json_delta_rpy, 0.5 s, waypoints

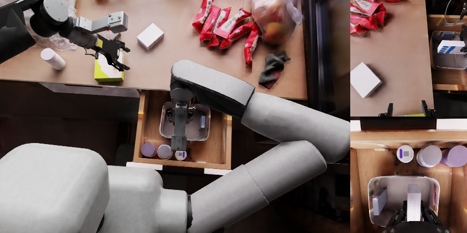R 251 -163 4, -20 0 -98, 3 100 0, 24. L 453 37 80, 5 -53 -85, -100 -6 -2, 61. Camera 108 -161 759, 22 2 -98, 7 -100 0

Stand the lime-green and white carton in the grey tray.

{"right": {"position": {"x": 1.4, "y": -0.1, "z": -20.1}, "rotation": {"roll": 0.0, "pitch": -0.8, "yaw": 0.1}, "grip": 0.29}, "left": {"position": {"x": 0.7, "y": 0.7, "z": -27.0}, "rotation": {"roll": 0.0, "pitch": 0.0, "yaw": 0.1}, "grip": 0.85}}
